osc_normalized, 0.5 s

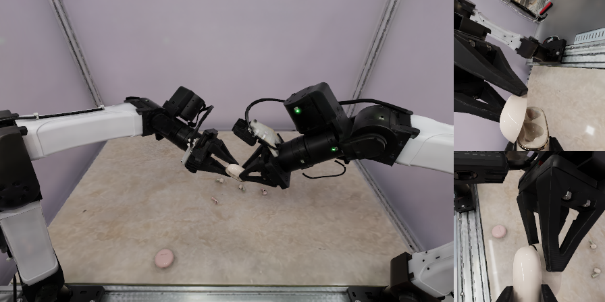R 166 -49 298, 21 76 -61, 96 -29 -2, 21. L 198 -13 279, -46 -82 -33, -31 50 -81, 23. Camera -179 -11 642, 77 1 -64, 1 -100 -1

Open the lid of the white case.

[0.004, -0.003, -0.001, 0.000, 0.000, 0.000, 0.61, 0.002, -0.004, -0.003, 0.004, 0.002, 0.002, 0.63]
